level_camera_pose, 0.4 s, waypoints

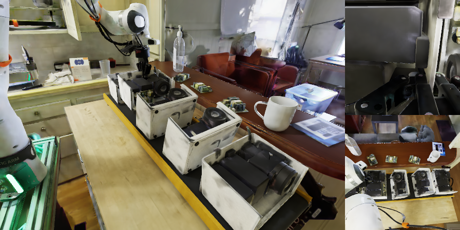R -136 321 951, 6 99 -12, -55 14 82, 8. Camera 496, 2 49 87, 100 -3 0
R466580488506599488445514582008

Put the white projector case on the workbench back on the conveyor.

R468581488508599488445515582000
